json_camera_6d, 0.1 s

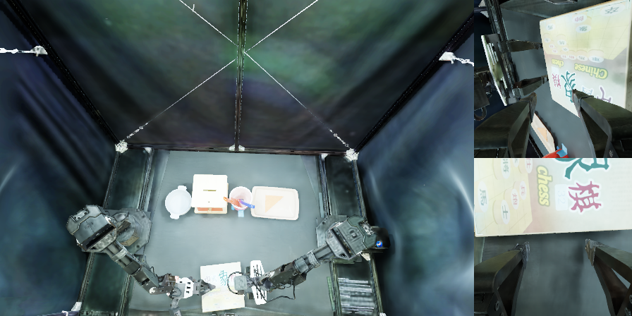R 40 514 1093, -46 43 78, -11 -89 44, 61. L -103 494 1021, 84 29 46, -54 32 78, 39. Camera 1229, 2 -44 -90
{"right": {"position": [0.040, 0.514, 1.093], "rotation": [-0.882, -0.118, -0.455, -0.105, -0.894, 0.435], "gripper": 0.061}, "left": {"position": [-0.103, 0.494, 1.021], "rotation": [-0.082, 0.901, -0.426, -0.541, 0.319, 0.778], "gripper": 0.039}}

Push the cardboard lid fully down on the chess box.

{"right": {"position": [0.040, 0.514, 1.093], "rotation": [-0.882, -0.118, -0.456, -0.106, -0.893, 0.437], "gripper": 0.061}, "left": {"position": [-0.096, 0.497, 1.025], "rotation": [-0.078, 0.901, -0.427, -0.558, 0.316, 0.768], "gripper": 0.039}}
